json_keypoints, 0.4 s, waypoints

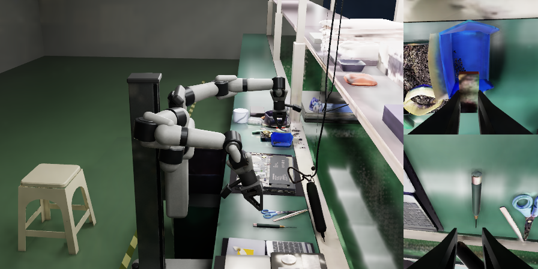R 341 -407 84, 39 -16 -91, 13 98 -12, 26. L 530 385 105, 9 -1 -100, -14 -99 -1, 17. Base. Camera 157 -1741 832, -1 94 -34, 100 1 0
{"right": {"points": [293.6, -387.9, 193.1, 337.8, -429.6, 87.1, 343.7, -384.7, 81.7]}, "left": {"points": [519.9, 386.3, 224.8, 527.5, 366.9, 105.2, 532.9, 403.8, 105.4]}, "base": [0.0, 0.0, 0.000]}

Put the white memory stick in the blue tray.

{"right": {"points": [299.5, -383.5, 185.1, 343.7, -425.0, 79.1, 349.5, -380.5, 73.7]}, "left": {"points": [525.5, 376.6, 220.2, 534.0, 363.9, 100.6, 537.4, 387.5, 100.7]}, "base": [-0.1, 0.0, 0.000]}
